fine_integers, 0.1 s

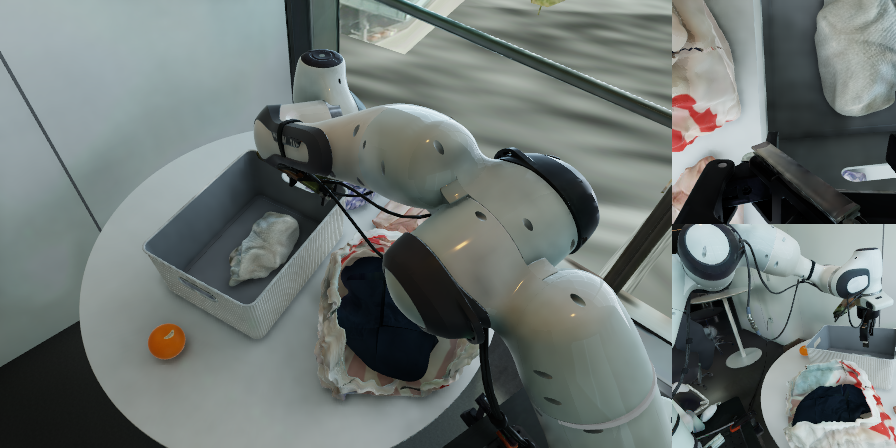R 733 5 205, 11 5 -99, 90 42 12, 81. Camera 60 336 969, 56 -33 -76, -51 -86 0
73283,473,20480,16490,25934,1602,8087

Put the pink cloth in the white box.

72768,-3118,20548,16387,25526,2171,8164
